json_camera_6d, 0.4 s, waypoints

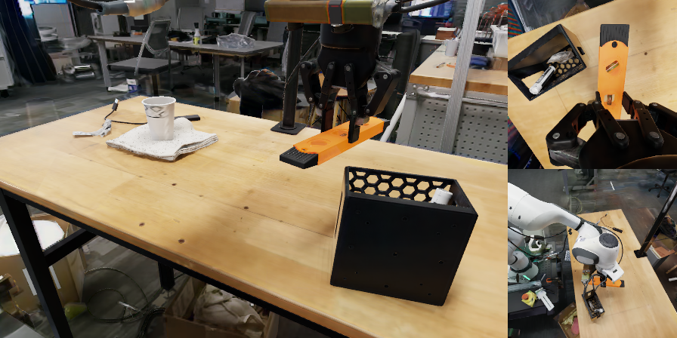R 122 -55 485, 1 90 43, -72 -30 63, 41. Camera 327, 3 -89 -45
{"arm": {"position": [0.122, -0.055, 0.485], "rotation": [-0.696, 0.316, -0.645, -0.718, -0.298, 0.629], "gripper": 0.041}}

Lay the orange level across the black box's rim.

{"arm": {"position": [0.147, -0.040, 0.415], "rotation": [-0.655, 0.321, -0.684, -0.755, -0.316, 0.575], "gripper": 0.001}}
